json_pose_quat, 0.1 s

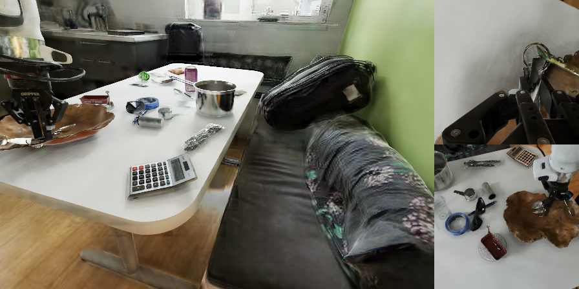R 346 125 56, -15 -16 -98, -74 68 0, 19. Camera 266 -499 319, 67 54 -50, 65 -76 4
{"arm": {"position": [0.346, 0.125, 0.056], "rotation": [0.099, 0.399, -0.910, 0.042], "gripper": 0.019}}

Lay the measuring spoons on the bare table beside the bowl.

{"arm": {"position": [0.344, 0.125, 0.091], "rotation": [0.100, 0.398, -0.911, 0.040], "gripper": 0.000}}
